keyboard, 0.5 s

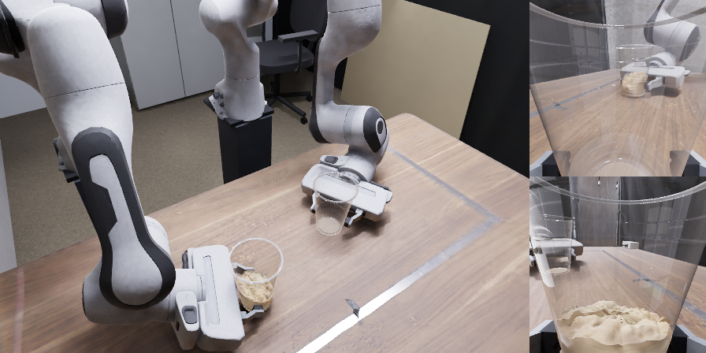R -23 610 386, 94 26 22, 22 1 -98, 69. L 153 607 582, -51 26 -82, -85 0 52, 70. Camera 642, 0 65 76, 100 0 0

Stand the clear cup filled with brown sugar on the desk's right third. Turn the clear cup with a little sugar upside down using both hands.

R> a1 r13 w2 x1 L> r10 s1 z2
